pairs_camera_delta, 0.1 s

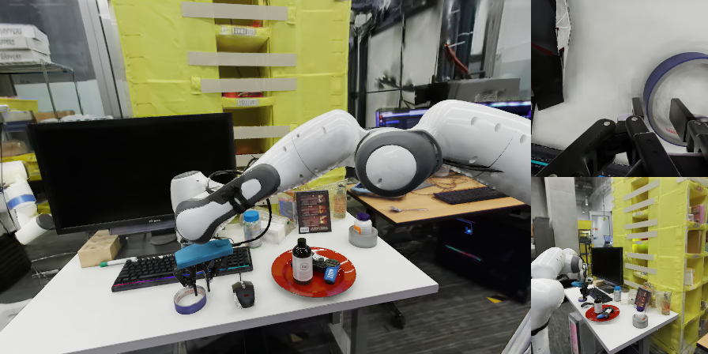R -182 320 747, 6 96 26, -90 17 -39, 32. Camera 521, -6 -96 -26

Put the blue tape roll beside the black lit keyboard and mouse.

position x=+3 y=-56 z=-19 rotation rx=-0.4 ry=+0.1 rz=-0.2 grip=+1
